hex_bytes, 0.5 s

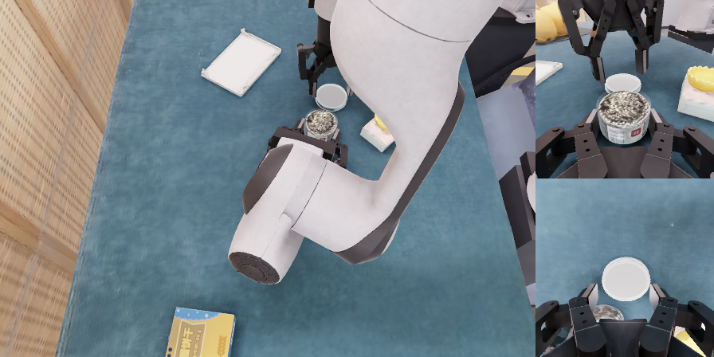R 119 629 512, 1 98 -21, 100 0 8, 59. L 91 648 428, 33 37 87, 93 0 -36, 53. Camera 665, 0 89 46, 100 0 0

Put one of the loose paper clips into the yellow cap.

5E372672685D59B4B4D88800800800800800800D96
